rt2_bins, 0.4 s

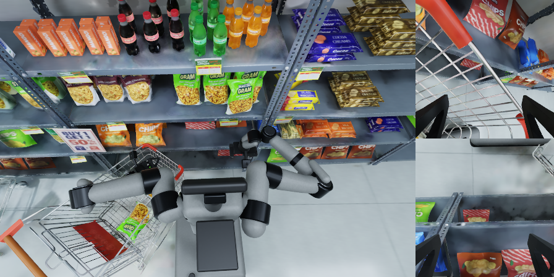R 304 -177 -16, -1 3 -100, 1 100 3, 89. L 334 298 -107, 71 -54 -46, -6 -69 72, 76. Camera -186 31 1043, 49 -3 -87, -5 -100 1

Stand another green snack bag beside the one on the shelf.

0 128 128 128 128 128 128 2 114 155 108 125 137 147 39
